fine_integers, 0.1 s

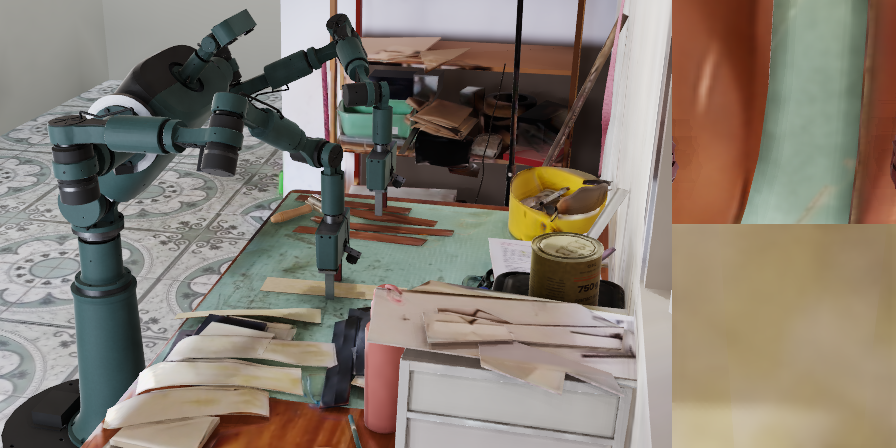R 445 -184 13, 1 1 -100, 7 -100 -1, 76. L 462 197 43, 0 0 -100, 1 -100 0, 44. Camera 905 -1932 891, -23 89 -38, 97 25 0
44542,-18357,1276,-31331,-1155,-128,7570,46249,19739,4258,31398,161,36,4432

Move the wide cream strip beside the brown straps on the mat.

44481,-18435,1273,-31331,-1155,-128,5277,46250,19741,4249,31400,154,41,4381
